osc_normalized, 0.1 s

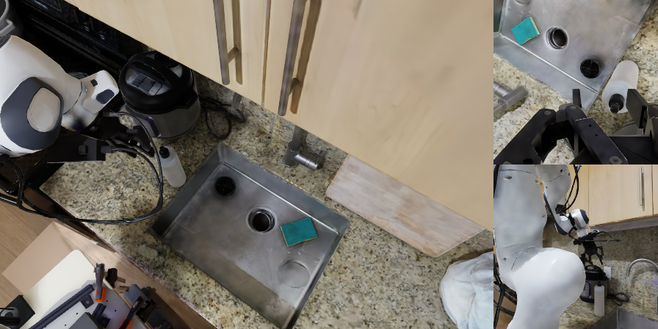R 443 187 474, 25 -31 -92, -47 79 -40, 50. Camera 328 -242 1135, 34 29 -89, 65 -76 0

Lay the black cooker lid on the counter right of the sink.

[0.056, 0.069, -0.008, -0.039, -0.051, 0.096, -0.14]
